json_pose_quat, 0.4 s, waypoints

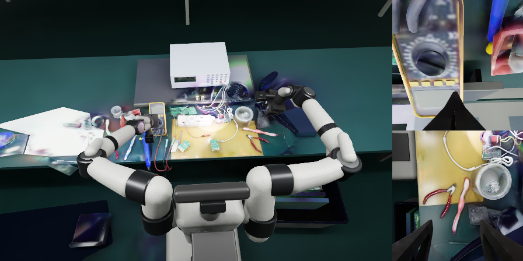R 469 -308 263, 6 33 -94, 100 -1 6, 52. L 541 255 120, 65 2 -76, -2 100 1, 0. Camera -154 45 1169, 50 -2 -86, -5 -100 0
{"right": {"position": [0.469, -0.308, 0.263], "rotation": [0.098, -0.697, -0.696, -0.142], "gripper": 0.052}, "left": {"position": [0.541, 0.255, 0.120], "rotation": [0.349, -0.008, 0.937, 0.007], "gripper": 0.000}}

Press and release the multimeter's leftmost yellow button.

{"right": {"position": [0.468, -0.308, 0.271], "rotation": [0.100, -0.693, -0.699, -0.145]}, "left": {"rotation": [0.349, -0.006, 0.937, 0.006]}}
